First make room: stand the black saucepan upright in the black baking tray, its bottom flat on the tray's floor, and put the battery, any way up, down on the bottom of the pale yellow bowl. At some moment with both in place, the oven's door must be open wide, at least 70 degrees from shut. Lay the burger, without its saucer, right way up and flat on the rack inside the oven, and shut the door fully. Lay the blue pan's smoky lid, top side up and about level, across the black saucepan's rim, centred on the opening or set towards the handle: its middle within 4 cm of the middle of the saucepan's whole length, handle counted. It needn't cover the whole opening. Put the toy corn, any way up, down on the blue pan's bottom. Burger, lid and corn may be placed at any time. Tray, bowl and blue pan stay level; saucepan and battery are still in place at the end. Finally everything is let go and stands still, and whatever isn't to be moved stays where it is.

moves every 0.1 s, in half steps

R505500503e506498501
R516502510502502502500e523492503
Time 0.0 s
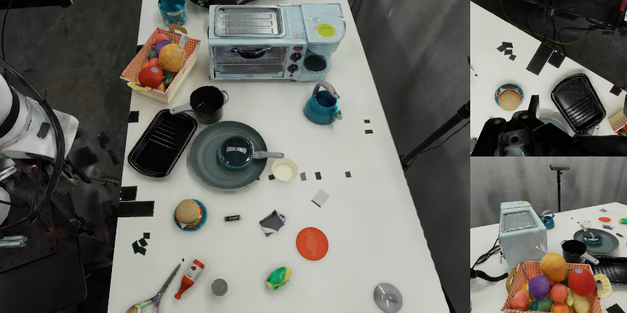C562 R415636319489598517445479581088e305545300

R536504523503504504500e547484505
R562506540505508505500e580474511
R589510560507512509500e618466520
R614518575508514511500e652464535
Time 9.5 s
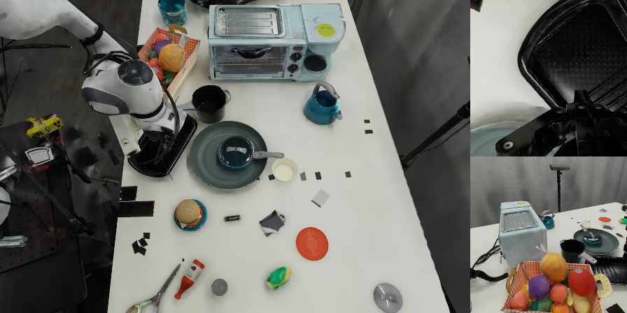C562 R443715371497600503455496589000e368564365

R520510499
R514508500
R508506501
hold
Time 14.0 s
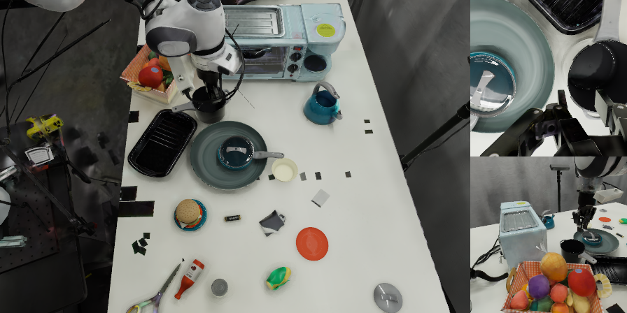C562 R480696404498600504466495594036e377579372

R506506501
hold
R500496502
R498494500
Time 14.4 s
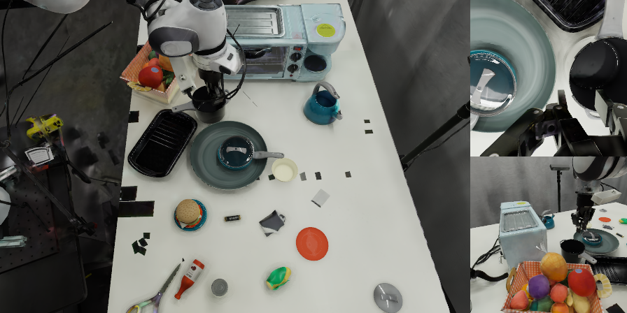C562 R481697404499600503467497594036e378581373

R498494498
R496496499
R496496499
R496496499
R496496499
R496496499
R496496499
R496496499
R496496499
R496498499
R495498497
R495500497
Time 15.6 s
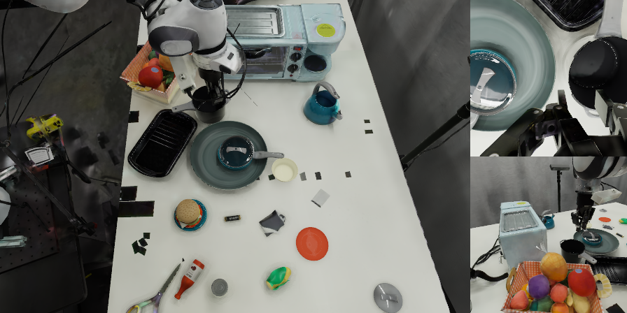C562 R481696404499600503467496594036e378580373

R495500497
hold
hold
hold
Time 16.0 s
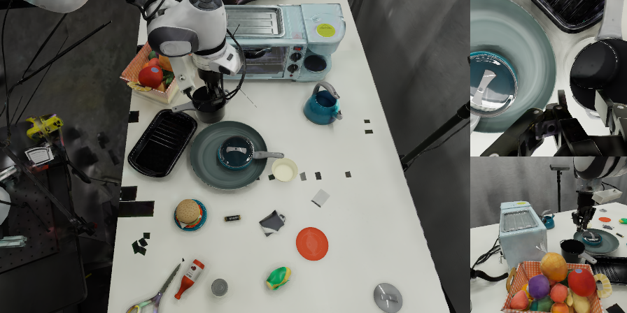C562 R481696404498600503467496594036e378580373

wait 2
R503526504
R505552505
R509582505
R517608504
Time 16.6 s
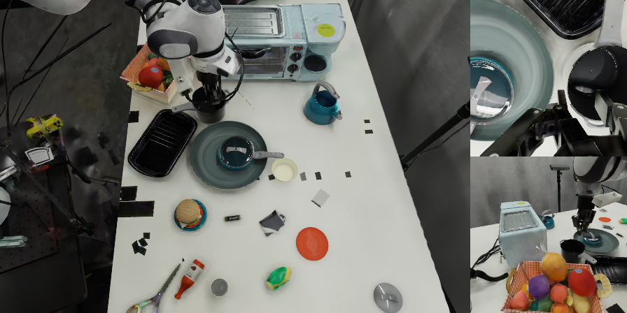C562 R479700404497600503467497594036e378582373

R520614501
R522610501
R525590505
R528572510505500495500
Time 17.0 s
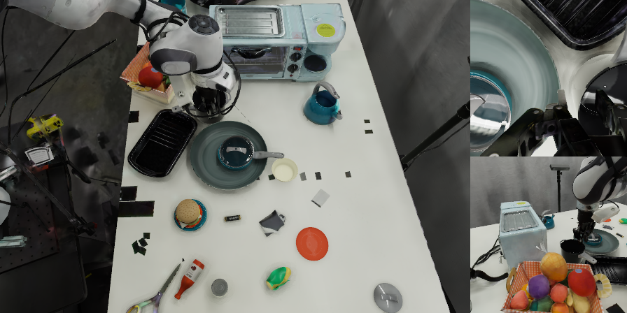C562 R477714402496600500466498594036e380588375

R528548512505500495500
R530532514505500495500
R530522514507502495500
R530518514507502495500
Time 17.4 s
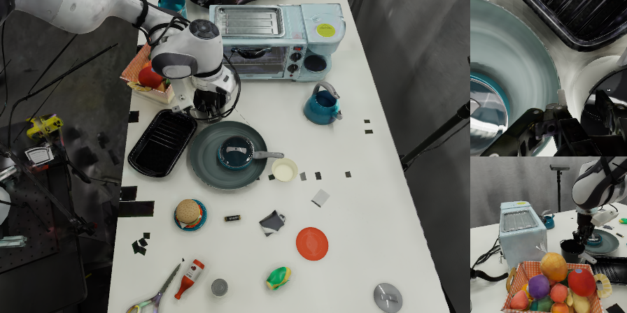C562 R477716402497600500466499594036e381590376

R528518512507502495500
R528518512506502497500
R523518509
R517516506
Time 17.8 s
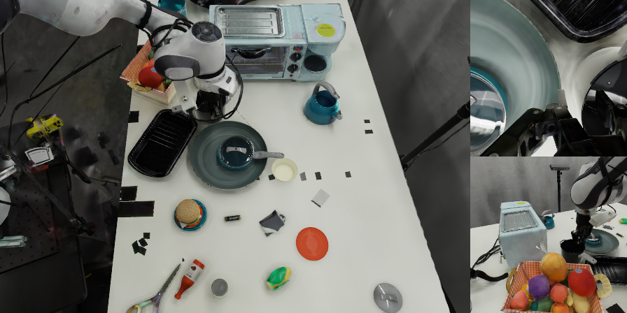C562 R480718403498600503467497594036e382592375

R509510505
R503504504
hold
R498494502
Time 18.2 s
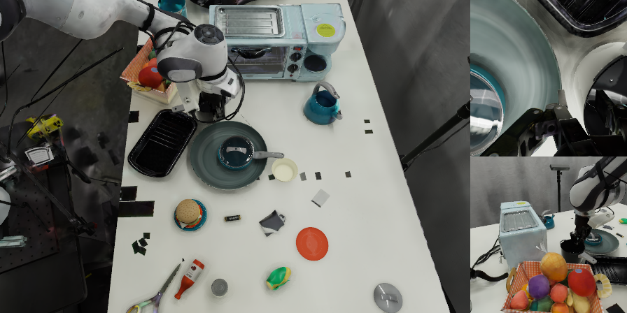C562 R481719404498600503466497594036e383594376

R496494499
R495496497
R495496497
R495496497
R495496497
R495496497
R495496497
R495496497
R495496497
R495496497
R495496497
R495496497
R495496497
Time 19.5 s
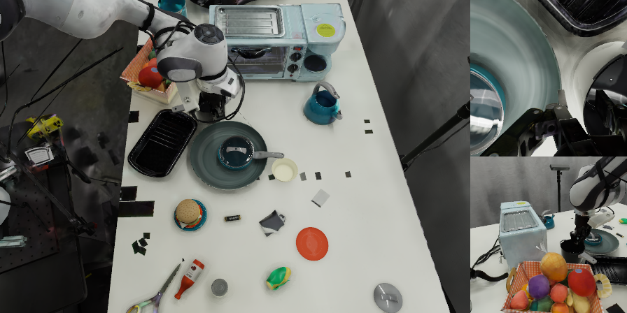C562 R481719404498600503467497594036e383594376

R496498499
R496498501
hold
hold
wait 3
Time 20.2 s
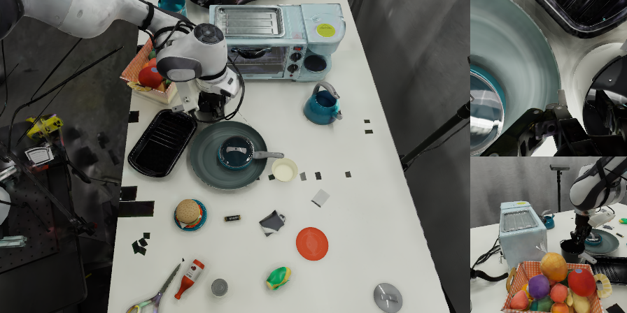C562 R481719404498600503467496594036e383593375

hold
hold
hold
hold
R502500498500500498464
